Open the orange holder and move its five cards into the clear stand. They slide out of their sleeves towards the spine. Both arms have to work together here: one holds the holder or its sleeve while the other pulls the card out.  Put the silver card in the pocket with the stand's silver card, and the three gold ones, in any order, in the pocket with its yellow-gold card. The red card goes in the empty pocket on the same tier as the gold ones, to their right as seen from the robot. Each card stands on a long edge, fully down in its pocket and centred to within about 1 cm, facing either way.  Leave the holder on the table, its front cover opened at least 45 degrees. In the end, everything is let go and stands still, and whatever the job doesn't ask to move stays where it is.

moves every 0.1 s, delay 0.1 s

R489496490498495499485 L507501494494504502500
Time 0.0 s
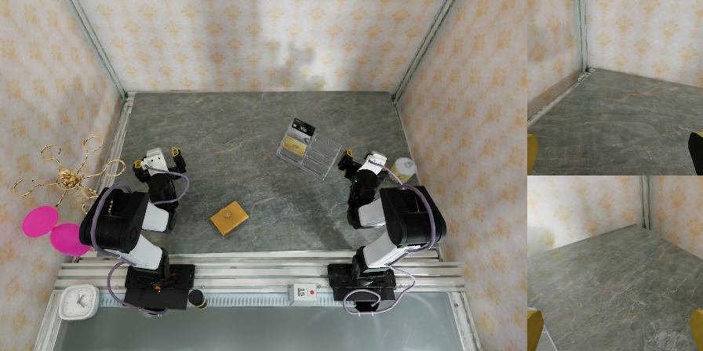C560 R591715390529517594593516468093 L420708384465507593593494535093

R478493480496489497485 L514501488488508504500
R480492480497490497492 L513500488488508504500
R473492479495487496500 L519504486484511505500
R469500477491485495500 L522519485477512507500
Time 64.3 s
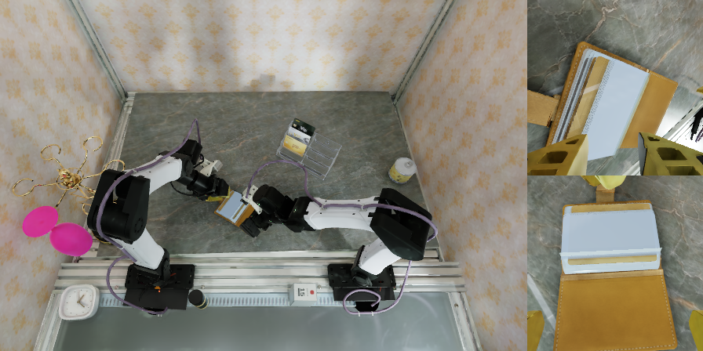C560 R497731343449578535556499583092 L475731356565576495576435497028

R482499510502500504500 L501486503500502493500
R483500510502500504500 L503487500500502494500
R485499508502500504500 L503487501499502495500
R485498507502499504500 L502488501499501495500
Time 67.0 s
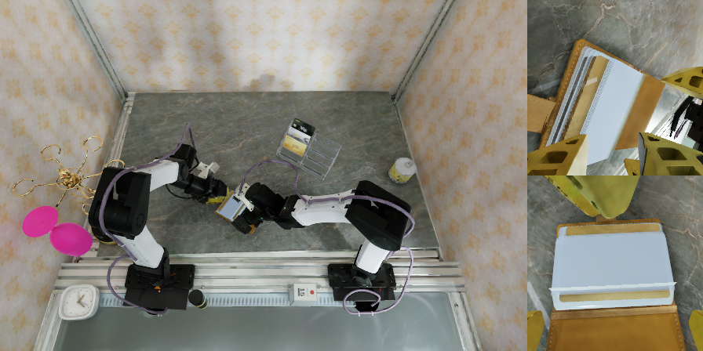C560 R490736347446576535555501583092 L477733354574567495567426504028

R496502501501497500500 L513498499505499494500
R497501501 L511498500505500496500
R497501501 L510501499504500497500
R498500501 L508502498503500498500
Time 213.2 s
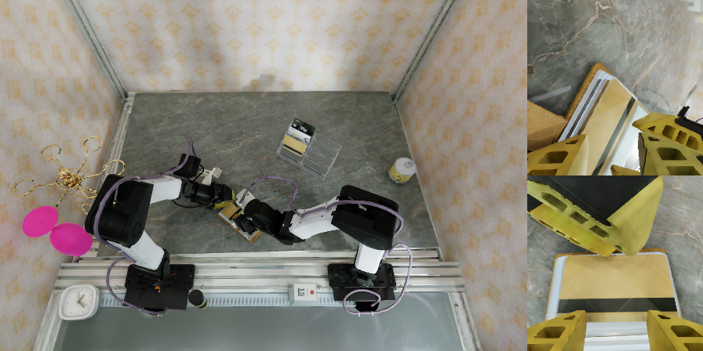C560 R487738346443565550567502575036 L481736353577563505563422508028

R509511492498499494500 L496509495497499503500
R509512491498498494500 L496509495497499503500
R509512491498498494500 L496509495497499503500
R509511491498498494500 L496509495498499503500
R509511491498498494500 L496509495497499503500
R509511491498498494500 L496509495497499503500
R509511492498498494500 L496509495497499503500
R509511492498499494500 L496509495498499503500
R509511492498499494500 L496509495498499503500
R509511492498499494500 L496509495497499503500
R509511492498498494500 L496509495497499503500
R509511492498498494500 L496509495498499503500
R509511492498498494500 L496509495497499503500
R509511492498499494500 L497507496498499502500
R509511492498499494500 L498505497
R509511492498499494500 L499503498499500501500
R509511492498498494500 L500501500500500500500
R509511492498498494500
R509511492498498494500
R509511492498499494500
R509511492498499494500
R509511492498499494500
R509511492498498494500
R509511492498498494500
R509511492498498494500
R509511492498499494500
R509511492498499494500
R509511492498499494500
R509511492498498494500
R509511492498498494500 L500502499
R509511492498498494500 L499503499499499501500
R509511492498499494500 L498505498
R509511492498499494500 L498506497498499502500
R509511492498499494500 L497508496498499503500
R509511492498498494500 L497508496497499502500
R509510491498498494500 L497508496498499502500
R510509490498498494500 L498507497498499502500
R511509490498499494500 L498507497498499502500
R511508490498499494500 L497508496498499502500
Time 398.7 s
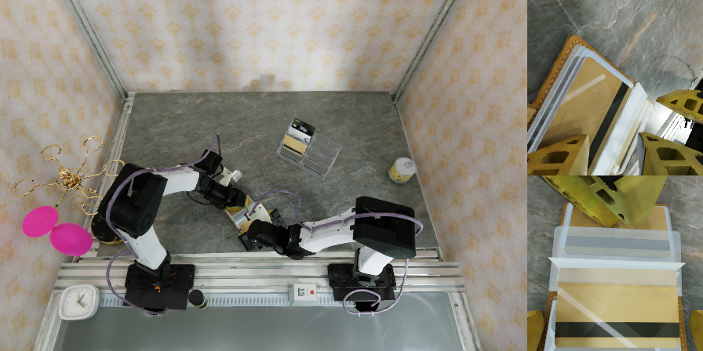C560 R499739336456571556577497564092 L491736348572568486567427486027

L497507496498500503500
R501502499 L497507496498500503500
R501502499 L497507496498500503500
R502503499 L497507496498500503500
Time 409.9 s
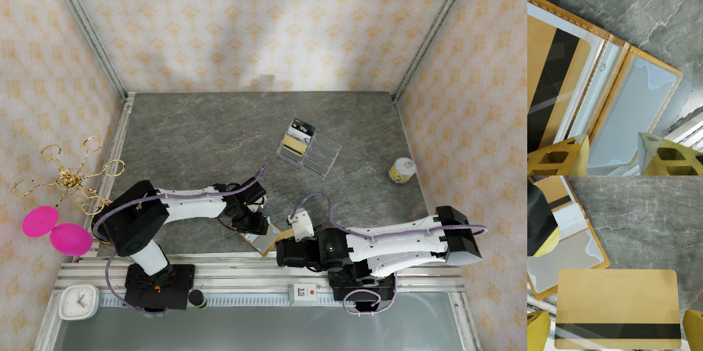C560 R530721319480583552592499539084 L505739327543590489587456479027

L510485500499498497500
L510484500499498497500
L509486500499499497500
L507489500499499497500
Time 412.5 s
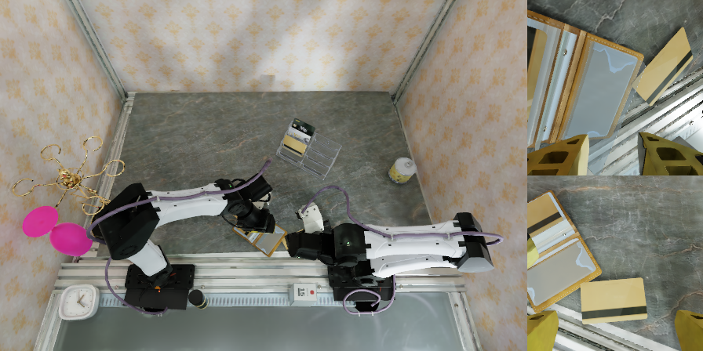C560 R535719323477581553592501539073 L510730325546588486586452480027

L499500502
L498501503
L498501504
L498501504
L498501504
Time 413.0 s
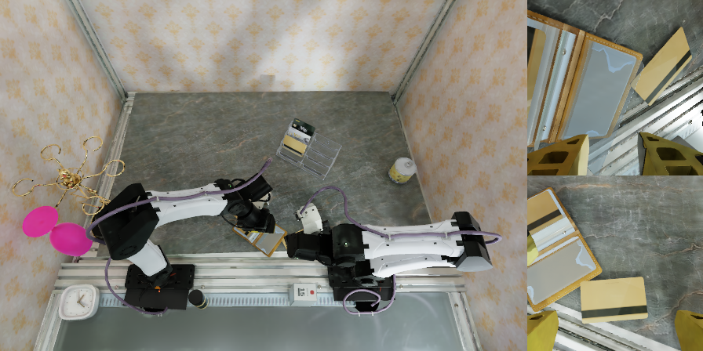C560 R535719323477581553592501539073 L510730325546588487586452480027

L499501503
L499501502
L499501502
L499501502
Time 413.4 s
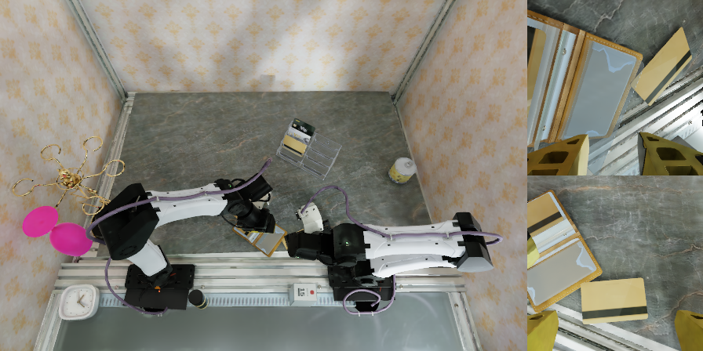C560 R535719323477581554592501538073 L510730325546588487586452481027

R506501496500500500520 L502502501
R512501493500500500520 L505503500502499501500
R514501492500501500511 L508504499
R516504493 L510506499502498501500
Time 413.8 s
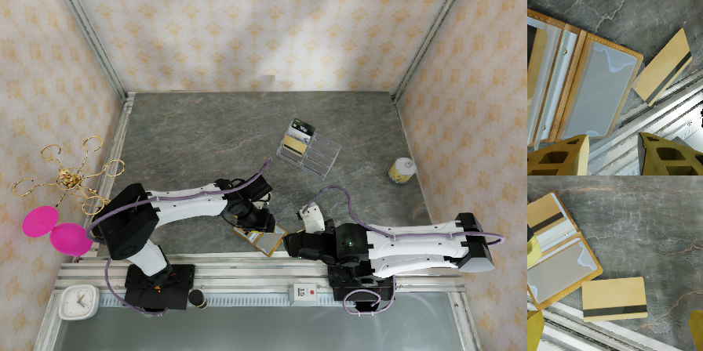C560 R536717322474581553592503539092 L510730325546588487586453482027

R514507496500502497500 L514509497
R512508499501503497500 L516513497
R509508500501502497500 L516518498
R508508500501502498500 L515523498
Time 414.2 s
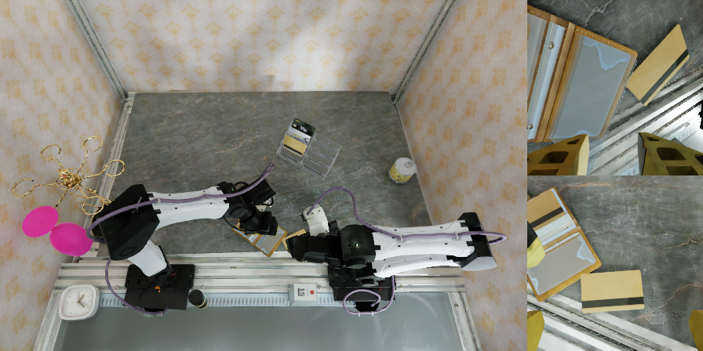C560 R538717321474581552592504539092 L512730323546588488586453482027

R507508501501502498500 L512526498
R507508501501502498500 L510527498
R506506501501502498500 L504519500
R504503501 L498510501
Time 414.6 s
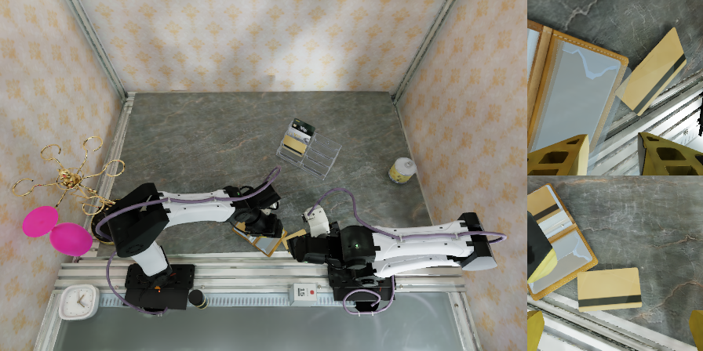C560 R539718321475582552592503539092 L516733323547587488586451482027

R502502501 L492500504
R501503501502500499500 L488492507
R498509502502499499500 L484488510
R495514502503497500500 L482484514
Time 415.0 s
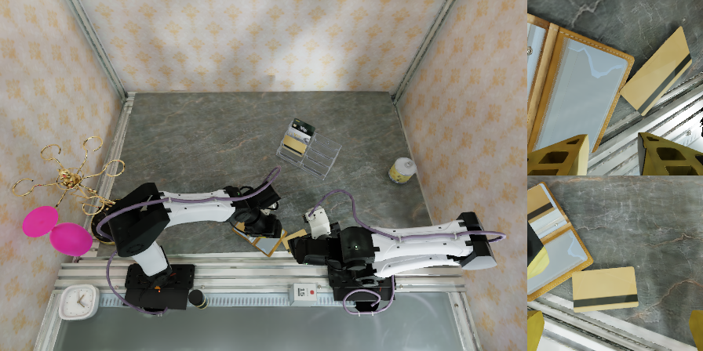C560 R540719321477581554593502538092 L515733323546588488587453484027

R491521503504496501500 L480484516501502498500
R484522504505495504500 L478487515500503497500
R480519504505495505500 L476490515499504496500
R478515504504495506500 L476494512499505496500
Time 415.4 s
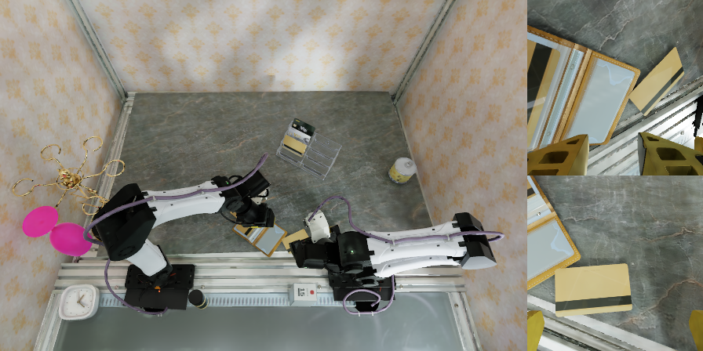C560 R541728322478580556592498539092 L508727331549587492586450486027

R478510503503495506500 L478499507498506497500
R480508503503495505500 L484503499498507498500
R482508503503496505500 L490506492497507500500
R484505503502496504500 L494507489497506501500
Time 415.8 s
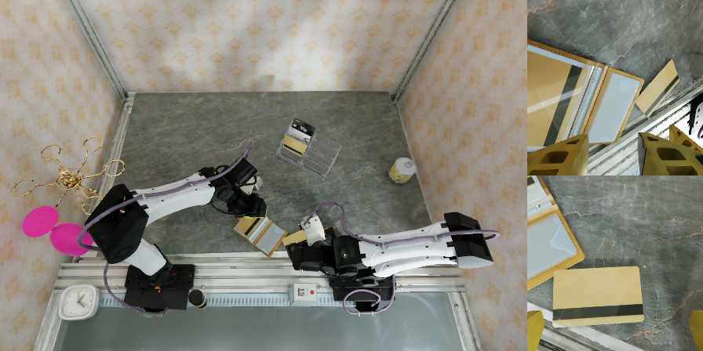C560 R539733322476579557591498541092 L504724335552585492584448485027

R486505503502497504500 L495506490498505501500
R486503502502497504500 L496506492498504501500
R488505502502497503500 L496506492498504500500
R489506503502498502500 L496506493498503500500
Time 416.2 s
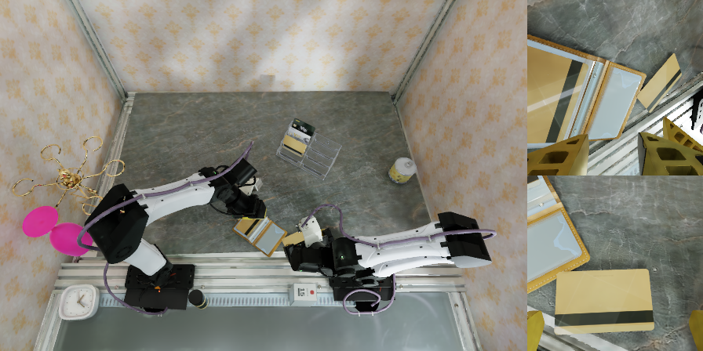C560 R537735322474578557590499543092 L503725334551585490583448483027

R488506503502498503500 L497505495
R489505503501498503500 L499501499
R489501502501498503500
R490498502501498503500
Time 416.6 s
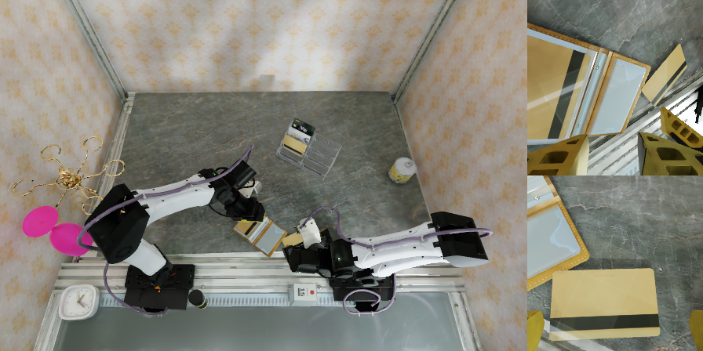C560 R537738322473577558590499543092 L503726332551585487583447482027

R491498501501498502500
R492498502
R492498502
R493498502
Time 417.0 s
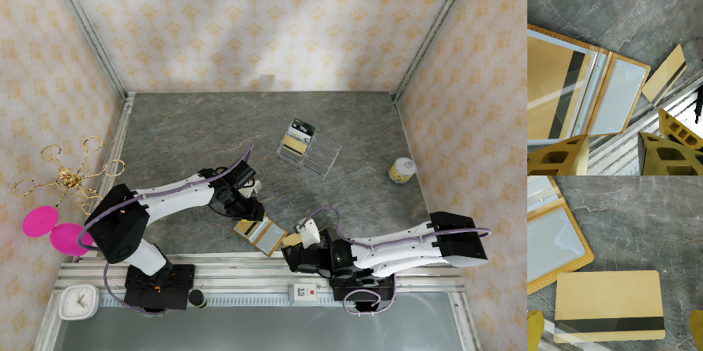C560 R535738322472577558590500544092 L503726333551585487583447482027

R495498501
R497498501
R498499500
hold
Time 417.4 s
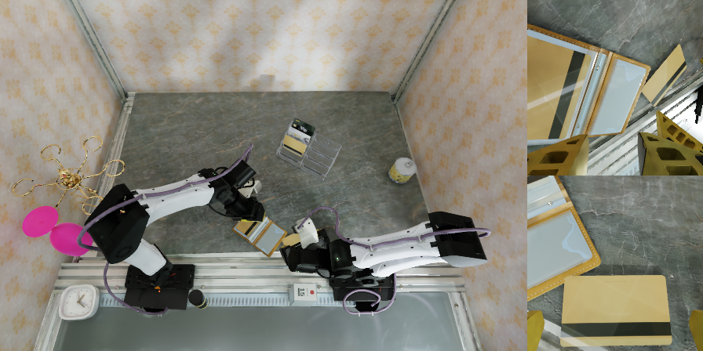C560 R534738323471576558589500545092 L503726333551585487583447482027

hold
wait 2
R499501500
R499503500
R499505500
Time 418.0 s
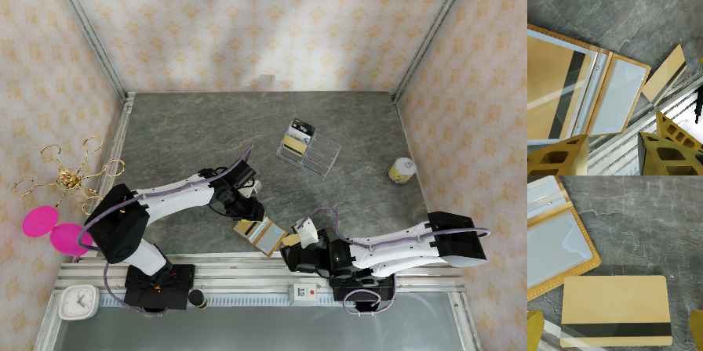C560 R534738323471576558589500545092 L503726333551585487583447482027

R500507500
R501509500
R504511500
R506511499499500499500
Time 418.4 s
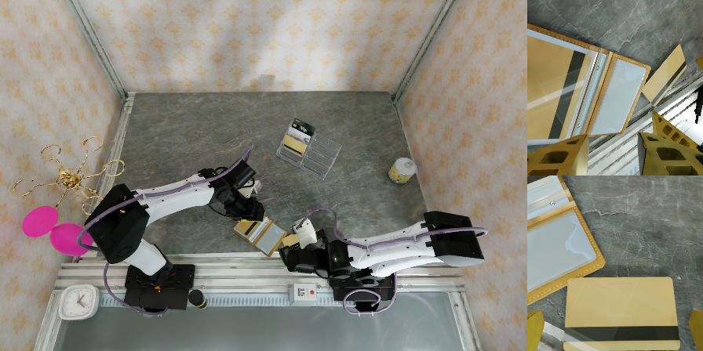C560 R533739323470576558589500545092 L503726333551585487583447482027

R507511498498499498500
R506509498
R505508497
R504507497
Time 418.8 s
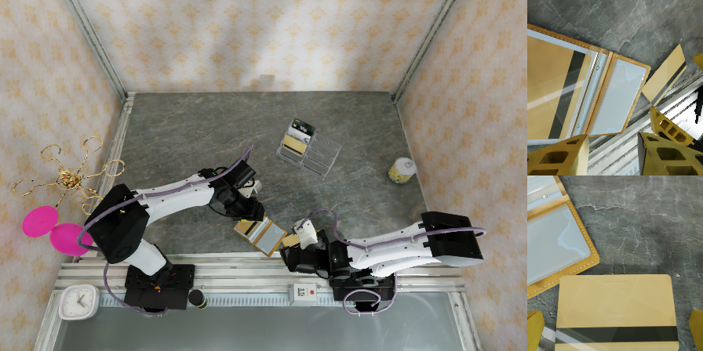C560 R534741323471576558589500545092 L503726333551585487583447482027

R504507497
R504506497
R504507497
R504506497
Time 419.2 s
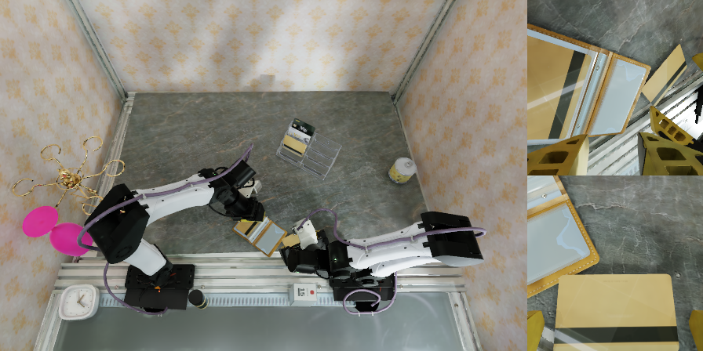C560 R534741323471576558589500545092 L503726333551585487583447482027

R502504497
R501502498
R500502498
R501501498
R501501499
R501501499
R501501499
R501501499
R501501499
hold
R501501499
R502502498
R503503498499500499500
R504504498
R505505499498501499500
R505505498
R505505498
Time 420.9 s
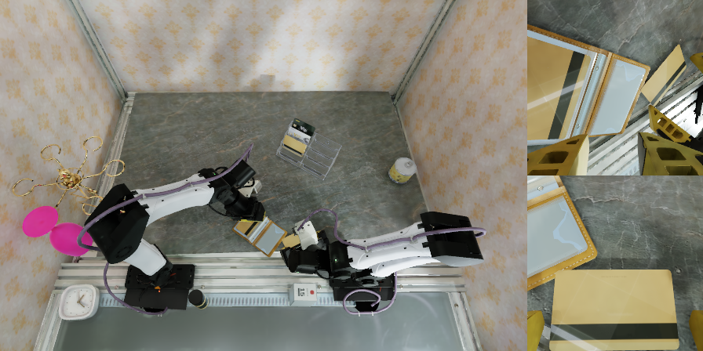C560 R535742322471577557589500546092 L503726333551585487583447482027

R504505498
R505505498
R505505498
R504505498
R504504499
R504504499
R504504499
R503504499
R503504499
R504504499
R504504499
R504504499
R503504499
R504504499499500499488
R504504499499500499488
R503504498498500499493
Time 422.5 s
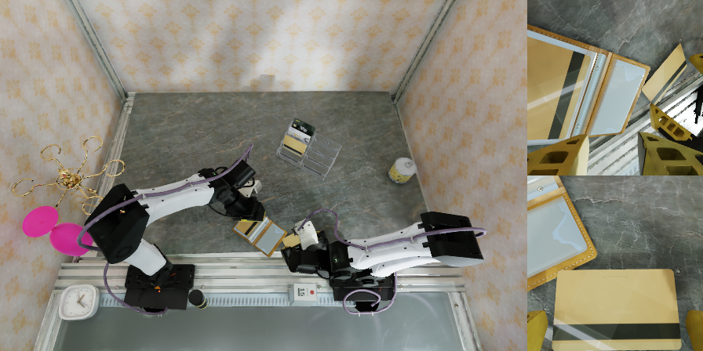C560 R535742323471576557589500545086 L503726333551585487583447482027

R503504498
R503504498
R503504498
R503504498498500499506
R503504498
R503504498
R503504498
R502501499499501500500
R500498500
R499494500500501501500
R498490500
R498487500
R497483501502501501500
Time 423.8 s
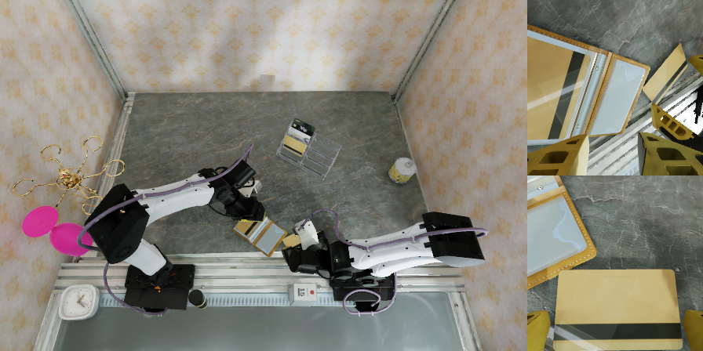C560 R535742322470577556589501546084 L503726333551585487583447482027

R496484502
R494484503503501502500
R492483504504502503500
R492483505504501503500
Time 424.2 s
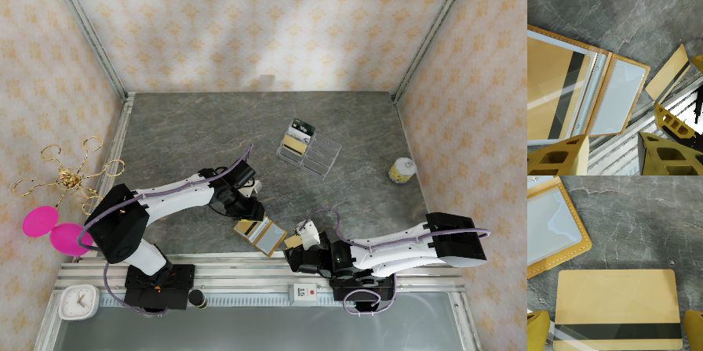C560 R537742322472579555589500546084 L503726333551585487583447482027

R491483505504501503500
R491483505504501503500
R490484505504501504500
R490486505504501504500
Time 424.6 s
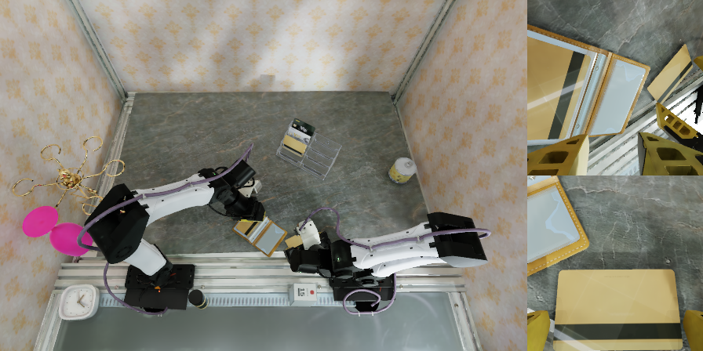C560 R537741321473579555589499546084 L503726333551585487583447482027

R493490505504501504500
R497494504504501502500
R498497503503501501500
R499498501
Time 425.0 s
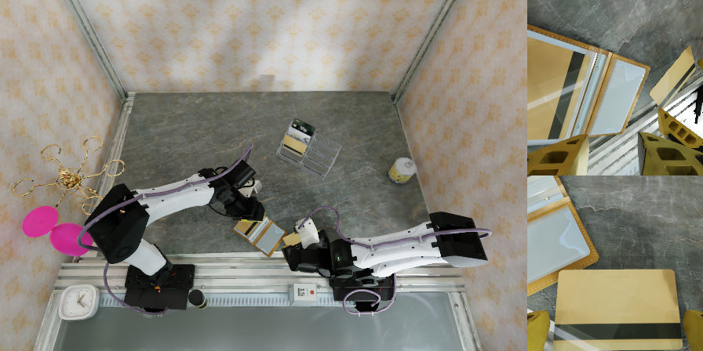C560 R535738322471577557589500545084 L503726333551585487583447482027

hold
hold
hold
hold
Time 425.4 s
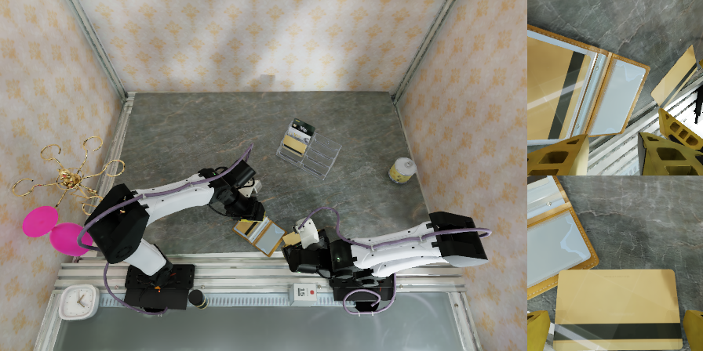C560 R535737323471576558589500545084 L503726333551585487583447482027

hold
L501499501495495504540
L503497503491491508540
L505497504487488511540
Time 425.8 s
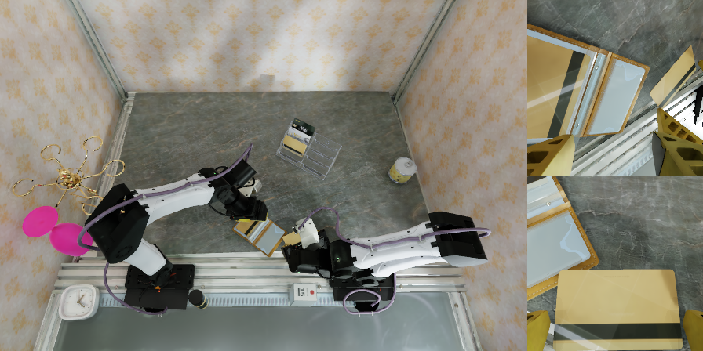C560 R535738323471576558590500545084 L503725333551585487584448484056

L503501502484486513526
R499500500 L501504497483486515517
L500506495482486516500
R498498501499499500500 L501506494482486515500
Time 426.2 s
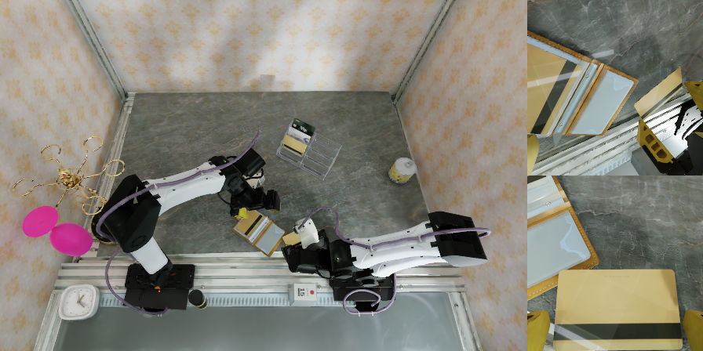C560 R535738323471576558590500545084 L507723337546587483589454501092

R497496501 L501506493483486515500
R495494502 L501507491483487515500
R494493502498497499500 L503506490484488514500
R493492503498497498500 L504507488484489514500
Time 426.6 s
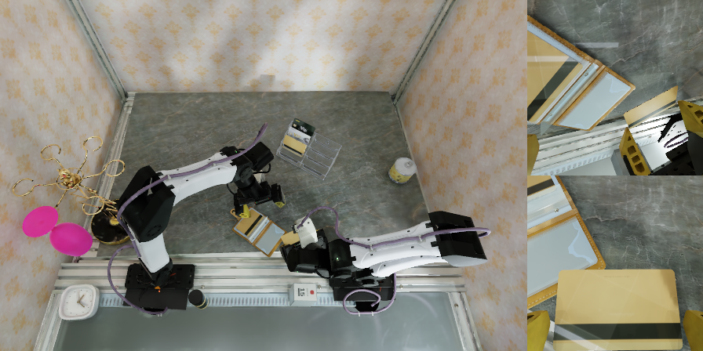C560 R533736323470575558590502544084 L509722339539589477591465520092

R494492503498496497500 L505508486484490513500
R492491502497495496500 L506510485484490513500
R492491502497495496500 L508512485484490512500
R491491502497495495500 L510514484484491512500
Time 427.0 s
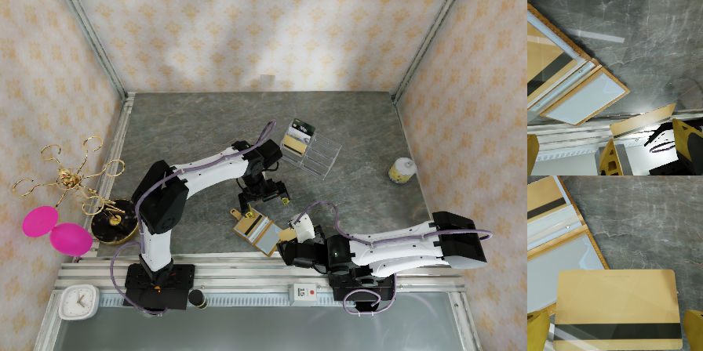C560 R530732324469576558589502545084 L512724340534590471591476533092

R491490502497494495500 L511515483484491511500
R494495500497495495500 L512516482485492511500
R498500499497495496500 L510515482486493510500
R502504498497496496500 L508513482487494508500
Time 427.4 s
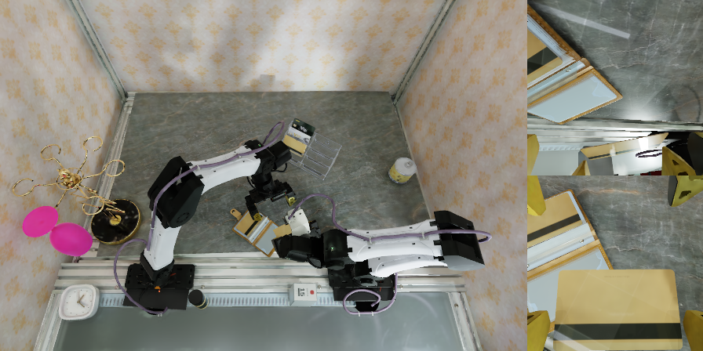C560 R527728325469577556588501547084 L517727340530589466589487543092

R503505498498497497500 L506512483488495507500
R502504498498497498500 L504511483489496507500
R501503498498497498500 L505510484490497506500
R501503499498498499500 L504511483490497506500
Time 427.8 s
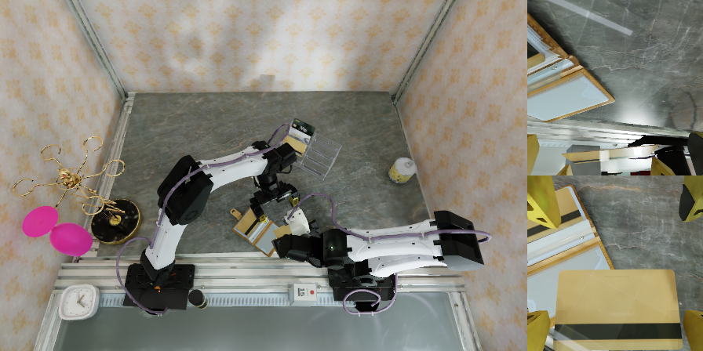C560 R527728325470578555587499549084 L521730340529588462587493549092

R501502499 L504511483490498506500
L502510483491498506500
L500508483492499505500
L498506484493500505500
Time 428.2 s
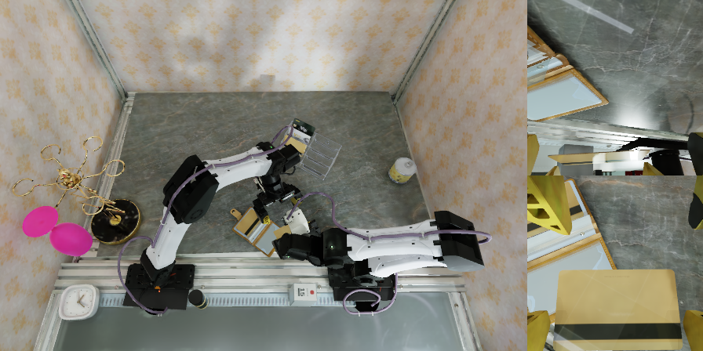C560 R527729325470579554587499550084 L522731339528587461586495551092

L497506484493500504500
L497506485493501504500
L497507485494501504500
L496506486494501504500
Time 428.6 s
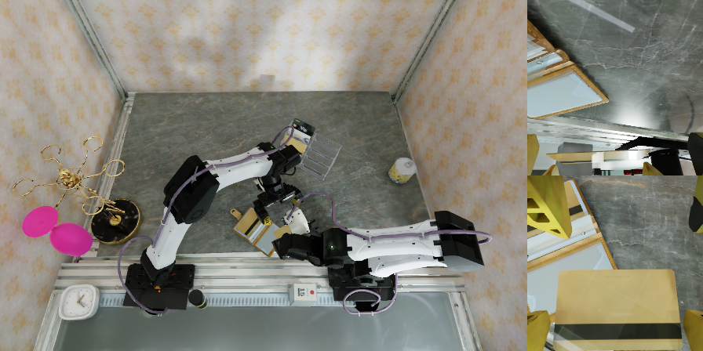C560 R527729325470579553587499550084 L523731338528587459586497551092

L497504491496500503500
L497501495
L498501498
L498501499
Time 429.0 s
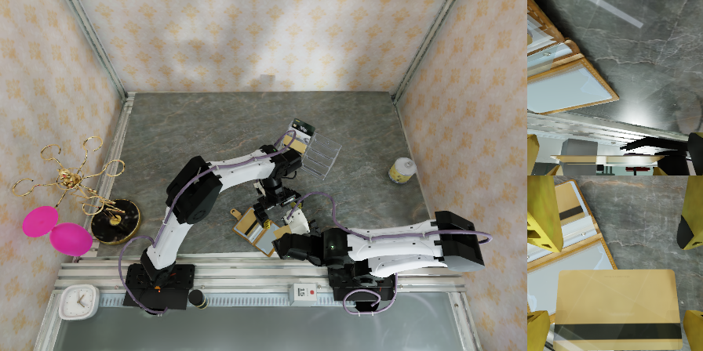C560 R527729325469579553587500550084 L522732335525586456586501551092

hold
hold
hold
hold
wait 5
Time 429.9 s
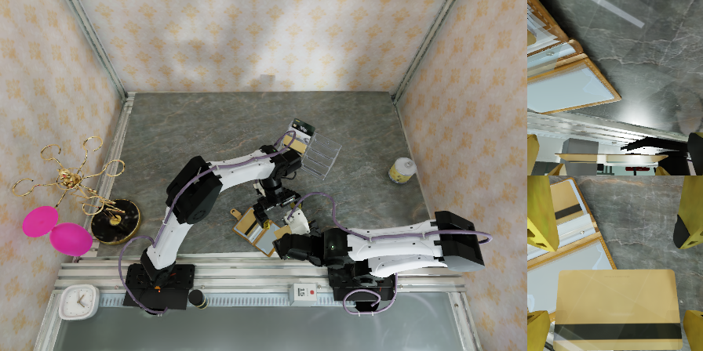C560 R527729325470579553587499550084 L522732335525586455586502551092

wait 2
L503498498
L505497494500501501500
L507496491
L508495490
L507495494
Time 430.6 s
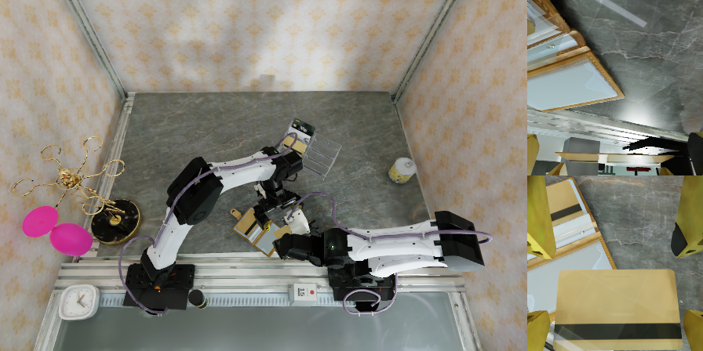C560 R527729325470579553587499550084 L522733333524586454586503551092

L507495496
L508495496
L507495497
L508496496
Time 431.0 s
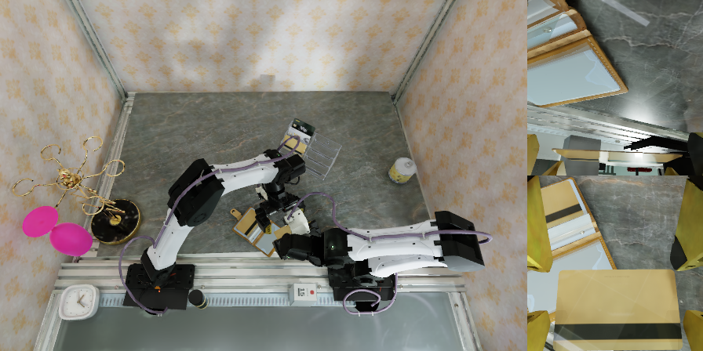C560 R527729325470579553587499550084 L523733331522586454586505550092

L508496496
L508496498
L507496500
L506496502502500498500
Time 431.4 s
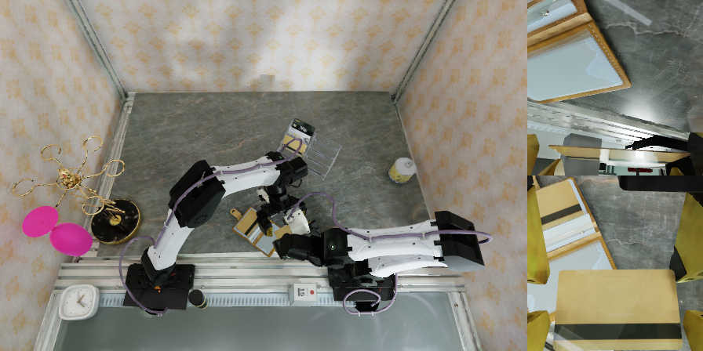C560 R527729325470579553587499550084 L524733329522586453586506550092

L506496503502500498500
L506496503502500498500
L506496503502501498500
L506496503502501497500
L506496503502501497500
L504497503
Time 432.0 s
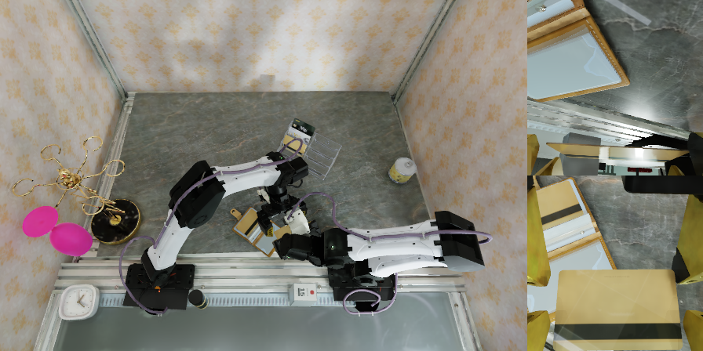C560 R527729325470579553587499550084 L525732329522586453586506551092

L504498503
L503498502
L502499501
L502500501
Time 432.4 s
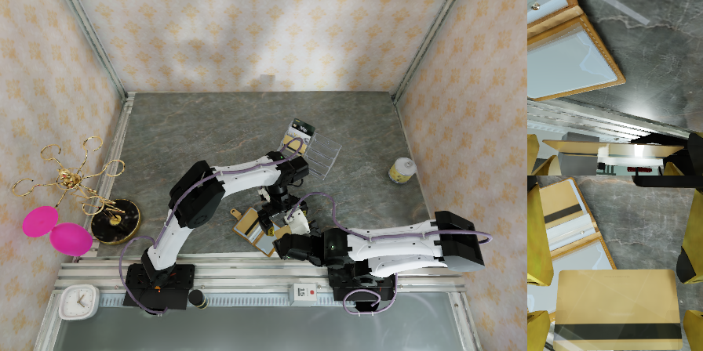C560 R527729325470579553587499550084 L525732329523586454586504551092

hold
hold
hold
hold
L500499500501500500482
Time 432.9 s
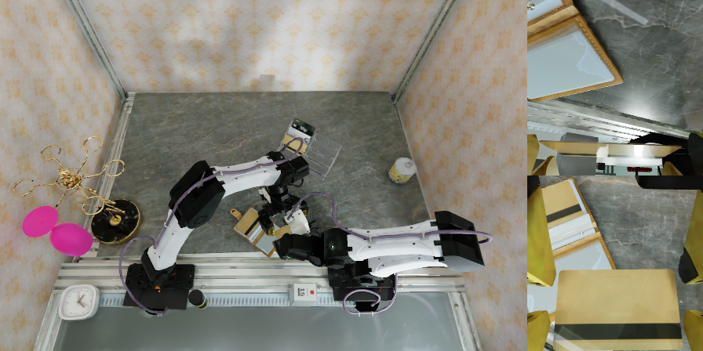C560 R527729325470579554587499550084 L526732329523586454586504550092

L500499500501500500482
R498500499 L501499500500500500489
R498500499 L500499500500500500490
R498500499 L501499500500500500490
R498500499
R498500499
R498500499
R498500499
R498500499
R498500499
R498500499
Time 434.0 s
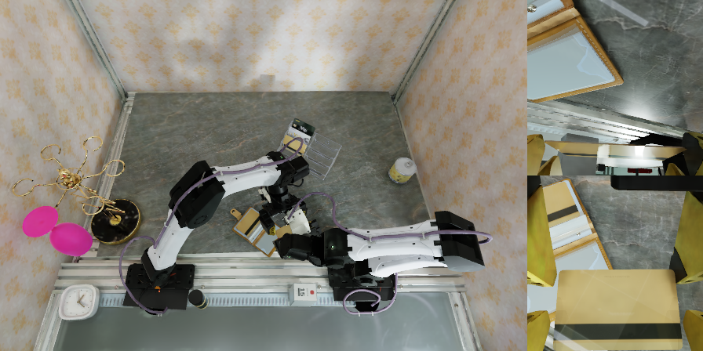C560 R528729325471579554587498549084 L525732329523586455586504550084

R498500499
R498500498
R498500498
R498501498
R498501499
R498501499
hold
R499500499500499500514
R499500499500500500509
